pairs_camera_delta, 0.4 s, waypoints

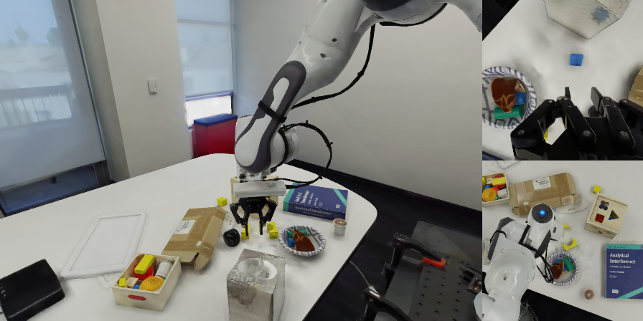R 38 213 797, 4 98 22, -100 6 -7, 38. Camera 597, -3 -93 -36

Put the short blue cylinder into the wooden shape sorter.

position x=+1 y=+34 z=-36 rotation rx=+0.6 ry=+5.1 rz=+1.9
